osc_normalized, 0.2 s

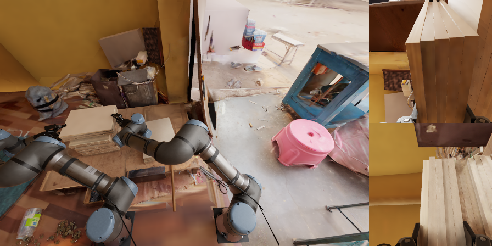R 655 438 168, 53 85 -1, -1 -1 -100, 53. L 565 732 168, 55 -83 0, 0 0 -100, 53. Camera -85 -46 962, 65 -3 -76, -4 -100 1

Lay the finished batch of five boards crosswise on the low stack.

[0.002, -0.001, 0.049, 0.000, 0.000, 0.000, 0.72, 0.000, 0.000, 0.052, 0.000, 0.000, 0.000, 0.70]
